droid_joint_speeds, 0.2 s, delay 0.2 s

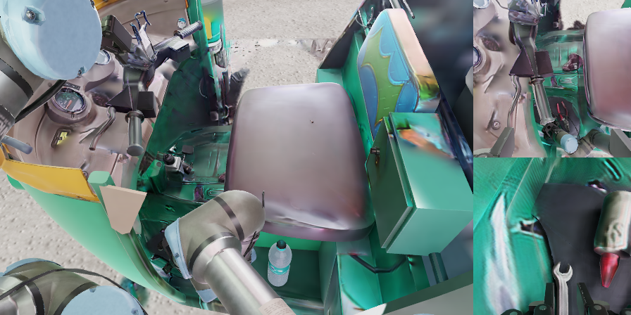R joints 131 11 69 -199 -84 -9, 425 349 -374, 32 40 -86, 78 -63 0, 24. L joints 72 -127 110 -101 -80 -16, 372 300 537, 50 1 -87, 0 -100 -1, 87. Camera -122 1 840, 67 10 -74, 9 -99 -5

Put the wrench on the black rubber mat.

[0.01, 0.04, -0.09, 0.05, -0.02, 0.02, 0.73, 0.00, 0.00, 0.00, 0.00, 0.00, 0.00, 0.00]
